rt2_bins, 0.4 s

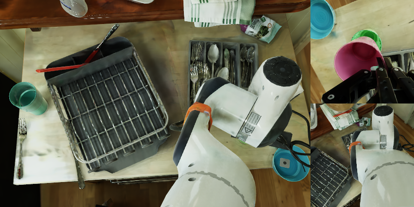R 448 -266 186, -1 -14 -99, 10 98 -14, 4. Camera 188 -22 1022, 30 5 -95, 17 -99 0

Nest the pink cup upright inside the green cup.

0 128 128 101 128 128 128 255
